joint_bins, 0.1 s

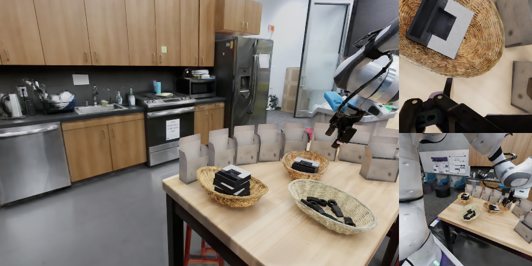R joints -24 9 -12 -119 30 140 73, 547 -329 131, 37 7 -93, 73 -64 24, 88. Camera 77 516 423, 84 -45 -31, -47 -88 1

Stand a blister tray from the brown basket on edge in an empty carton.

128 129 129 125 139 125 138 254
